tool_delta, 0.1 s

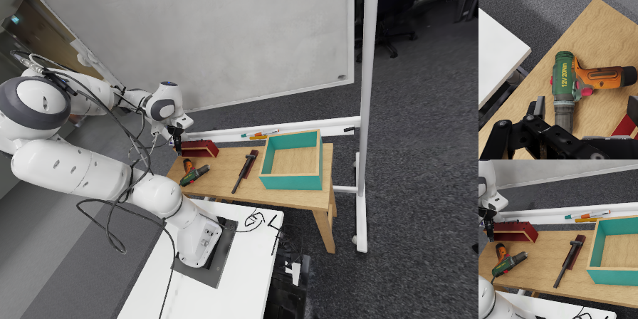R -583 527 684, -48 86 -16, -32 0 95, 88. Camera 700, -31 69 65, 91 41 0

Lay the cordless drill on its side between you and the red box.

R504500497501502501500
